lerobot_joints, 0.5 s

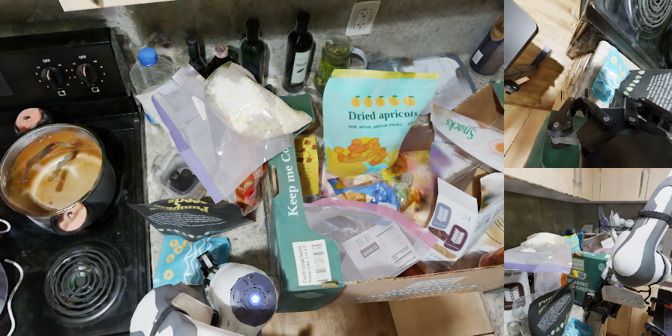R joints 19 7 23 -154 63 181 26, 385 253 97, 22 26 -94, 71 61 34, 66. Camera 217 167 1011, 44 3 -90, 9 -100 1
{"j1.pos": 19.2, "j2.pos": 6.8, "j3.pos": 22.5, "j4.pos": -153.7, "j5.pos": 62.8, "j6.pos": 180.5, "j7.pos": 26.0, "grip.pos": 75}

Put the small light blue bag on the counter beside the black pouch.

{"j1.pos": 20.6, "j2.pos": -10.4, "j3.pos": 13.2, "j4.pos": -157.7, "j5.pos": 15.5, "j6.pos": 160.2, "j7.pos": 65.2, "grip.pos": 75}
